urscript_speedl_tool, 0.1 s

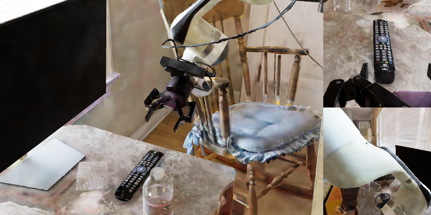R -5 609 981, -43 50 -75, -89 -12 44, 88. Camera 702, 0 49 87, 100 0 0

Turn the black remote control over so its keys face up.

speedl(in_tool([0.000, 0.000, 0.000, 0.00, 0.00, 0.00]), a=5)
rq_move(1)
